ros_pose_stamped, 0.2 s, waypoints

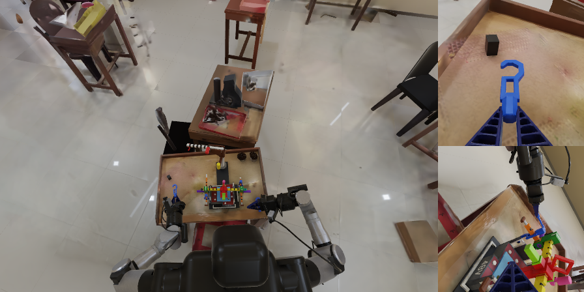R 308 -130 210, -8 93 -35, 56 33 76, 0. L 426 299 76, 90 13 -41, 24 -95 21, 15. Camera 51 19 1338, 50 -1 -87, -4 -100 -2
right_pose: {position: {x: 0.3078, y: -0.1304, z: 0.2102}, orientation: {x: -0.219, y: -0.791, z: -0.536, w: 0.200}}
right_gripper: {position: 0.0000}
left_pose: {position: {x: 0.4256, y: 0.2991, z: 0.0757}, orientation: {x: 0.825, y: 0.161, z: 0.540, w: 0.024}}
left_gripper: {position: 0.0146}

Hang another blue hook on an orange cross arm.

right_pose: {position: {x: 0.3246, y: -0.1357, z: 0.2268}, orientation: {x: -0.197, y: -0.810, z: -0.537, w: 0.126}}
left_pose: {position: {x: 0.4357, y: 0.2998, z: 0.0921}, orientation: {x: 0.828, y: 0.223, z: 0.509, w: 0.068}}
left_gripper: {position: 0.0000}
